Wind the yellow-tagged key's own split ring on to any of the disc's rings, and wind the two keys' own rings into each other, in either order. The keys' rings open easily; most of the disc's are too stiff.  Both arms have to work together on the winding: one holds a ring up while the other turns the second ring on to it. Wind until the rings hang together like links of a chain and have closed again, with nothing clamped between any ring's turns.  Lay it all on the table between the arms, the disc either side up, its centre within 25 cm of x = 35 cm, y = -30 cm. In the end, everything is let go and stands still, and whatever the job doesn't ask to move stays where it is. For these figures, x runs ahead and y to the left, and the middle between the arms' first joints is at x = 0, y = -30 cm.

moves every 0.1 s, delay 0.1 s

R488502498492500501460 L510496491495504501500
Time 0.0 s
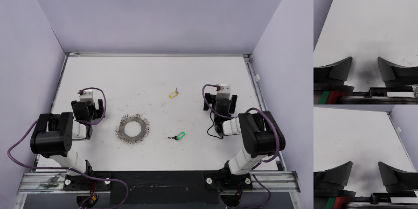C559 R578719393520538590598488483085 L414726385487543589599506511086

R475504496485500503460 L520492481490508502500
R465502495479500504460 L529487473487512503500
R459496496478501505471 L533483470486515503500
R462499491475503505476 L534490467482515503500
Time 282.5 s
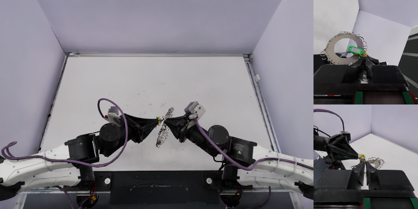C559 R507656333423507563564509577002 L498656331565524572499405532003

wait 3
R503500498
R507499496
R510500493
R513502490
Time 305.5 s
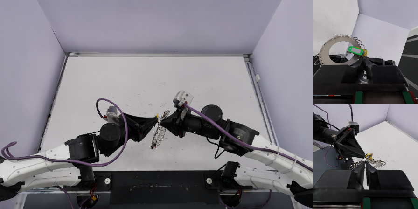C559 R502657331412527540545514588002 L497656333563524574499405532003

R497500501 L503498496
R497500501 L503498496
R497500501 L503498496
R497500501 L503498496
R497500501 L503498496
R497499501 L503498496
R497500501 L503498496
R497500501499498498499 L503498496
R497500502498497496499 L503498496
R497499502497496494499 L503498496
R498499502497495494499 L503498496
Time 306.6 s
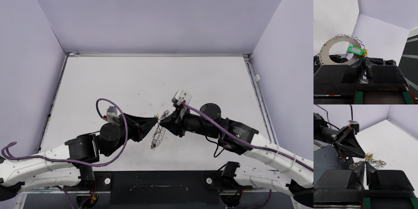C559 R502657331413530538544514589002 L497656333562524575499405532003

R499500501496495494499 L504498495500503499498
R499500501497494493499 L504498495500503499498
R499501501497494493499 L504498495500503499498
R499501501497494493499 L504498495500504499498
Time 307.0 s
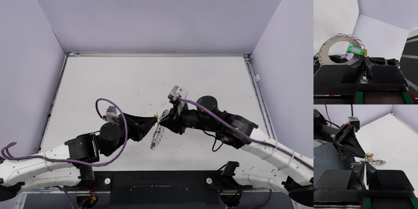C559 R502657332414539531540516590002 L497656333562524575498405532003

R499501501497494493499 L504498494500504499498
R499501501497494493499 L504498494500504499498
R499501501499496495499 L505498494500504499498
R499501501500497497499 L505498494500504499498
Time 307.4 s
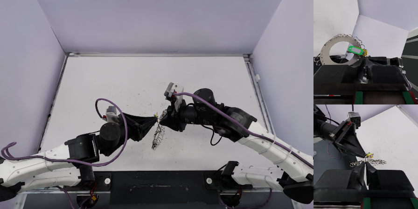C559 R502657332415546526537517591002 L497656334561524575498405532003

L505498494500504499498
L505498494500504499498
L505498494500504499498
L505498494500504499498
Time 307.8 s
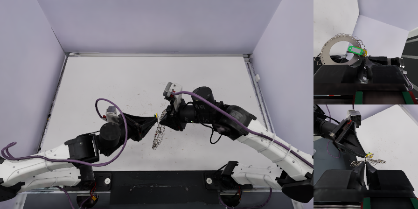C559 R502657332415547525536516592002 L497656334561524575498405532003

L505498494500504499498
L505498494500504499498
L505498494500504499498
L505498494500504499498
L505498494500504499498
L505498494500504499498
L505498494500504499498
L505498494500504499498
R499501500504500501499 L505498494500504499498
R499501500509501502499 L505498494500504499498
R499500500513501502499 L505498494500504499498
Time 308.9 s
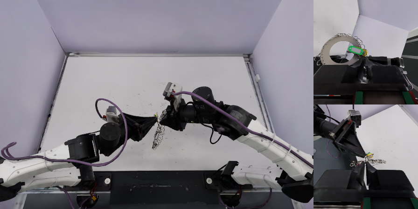C559 R502657332415547525535515592002 L497656334561524575498405532003

R499500500517501503499 L505498494500504499498
R499500502518502503499 L504498495501503499498
R498500503518502504499 L503497496
R498499503518502504499 L502497497
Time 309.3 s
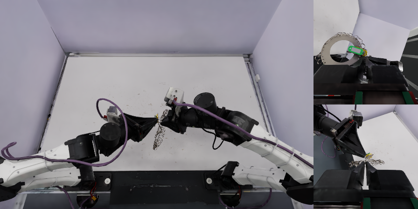C559 R502657331415542531535502594002 L497656333563525573499405532003

R497499504519501504499 L502498498
R497499504519501504499 L501498499
R497499504519501504499 L501498500
R497498503519500504499 L501498500
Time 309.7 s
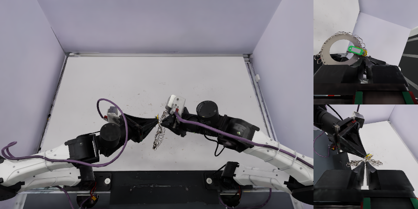C559 R503657330414536535534490594002 L498656332564524573499405532003

R498498503519500503499 L501498500
R498499503514501503499
R498499503509501502499
R498500502505501502499
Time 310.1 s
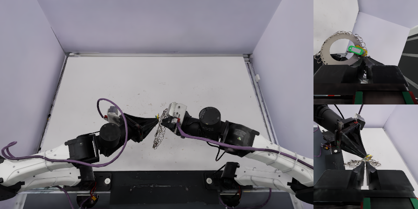C559 R502656331412528539533476591002 L498655332565522572498405531003

R498502502503501501499 L498503502
R498503501 L498504502
R498503501 L498504502
R498503501 L498504502
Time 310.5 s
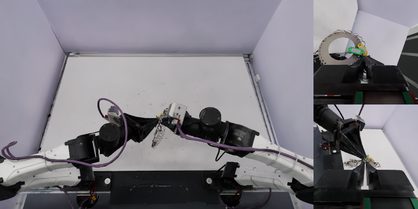C559 R502656331412528539532475591002 L498655332565522572498405531003

R499503501 L498504502
R499503501 L498504502
R499503501 L498504502
R499503501 L498503502
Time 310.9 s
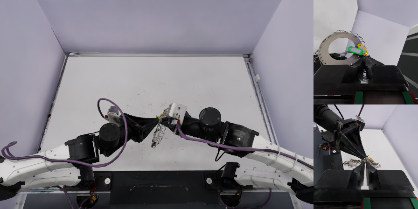C559 R502656331412528539532474591002 L498655332565522572498405531003

R499503501 L498504502
R499503501 L498504502
R499503500502503503499 L498503502501502501498
R499504500502504504499 L498503502503504500498
R499504500502506505499 L498503502505507500498
R500502500502507506499 L499501501507509499498
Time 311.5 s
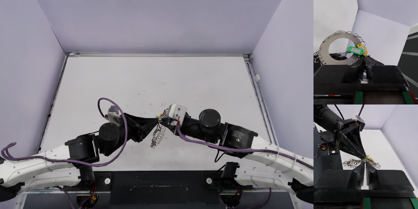C559 R502657331413526541534473590002 L498656332566522571499405530003

R500501500502507507499 L499499500508510499498
R501501499501507508499 L500498499508510499498
R501500499501506508499 L500497499508510498498
R501499499500506509499 L500496499509510498498
